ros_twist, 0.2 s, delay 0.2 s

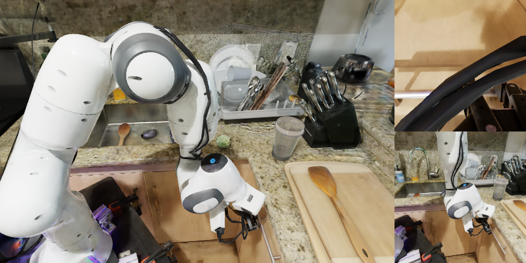R 477 -251 64, 38 -27 -89, 59 81 1, 29. Camera 53 -447 779, 51 61 -61, 77 -64 0

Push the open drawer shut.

twist: {linear: {x: 0.000, y: 0.000, z: 0.000}, angular: {x: 0.04, y: -0.01, z: 0.00}}
gripper: {position: 0.030}
